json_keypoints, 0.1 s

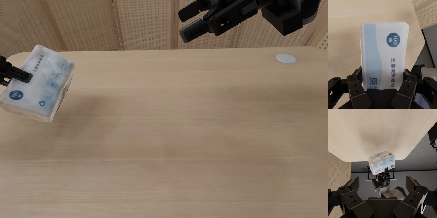R 414 -30 276, -3 87 -49, -100 -2 3, 85. L 397 318 162, 3 -80 -60, -40 -56 72, 62. Camera 96 -12 398, 68 5 -73, 4 -100 -3
{"right": {"points": [417.2, -134.3, 334.0, 466.2, -28.6, 274.3, 361.7, -30.4, 277.0]}, "left": {"points": [394.1, 414.0, 234.4, 380.9, 295.3, 191.6, 413.8, 341.6, 132.0]}}

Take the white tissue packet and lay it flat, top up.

{"right": {"points": [417.4, -137.0, 332.7, 467.4, -31.3, 273.6, 362.4, -33.9, 273.5]}, "left": {"points": [390.4, 458.5, 181.4, 396.9, 343.3, 142.1, 399.8, 364.0, 105.0]}}
